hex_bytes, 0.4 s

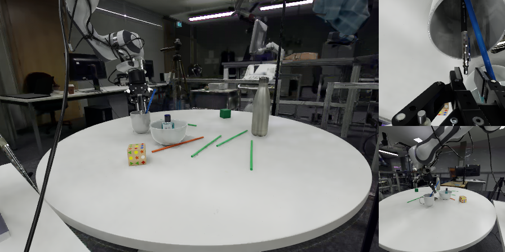R -216 165 875, 13 92 -38, 96 -3 28, 24. Camera 289, 0 27 96, 100 2 0

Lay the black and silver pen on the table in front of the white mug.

8127FF80C8037F97FEBA1
